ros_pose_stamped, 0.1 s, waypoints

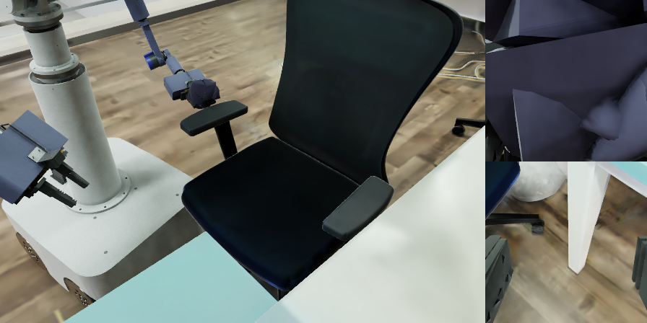R 374 -299 875, 63 34 -70, 48 -88 1, 41. L 50 366 619, 89 -36 -29, -38 -93 0, 35. Camera 906 -510 1353, -46 62 -64, 80 60 0
right_pose: {position: {x: 0.3743, y: -0.2986, z: 0.8747}, orientation: {x: -0.894, y: -0.228, z: -0.374, w: 0.092}}
right_gripper: {position: 0.0406}
left_pose: {position: {x: 0.0498, y: 0.3664, z: 0.6193}, orientation: {x: 0.787, y: -0.156, z: 0.586, w: 0.114}}
left_gripper: {position: 0.0348}

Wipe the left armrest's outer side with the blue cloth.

right_pose: {position: {x: 0.3745, y: -0.2988, z: 0.8745}, orientation: {x: -0.894, y: -0.231, z: -0.373, w: 0.094}}
right_gripper: {position: 0.0411}
left_pose: {position: {x: 0.0503, y: 0.3662, z: 0.6175}, orientation: {x: 0.787, y: -0.155, z: 0.586, w: 0.114}}
left_gripper: {position: 0.0247}
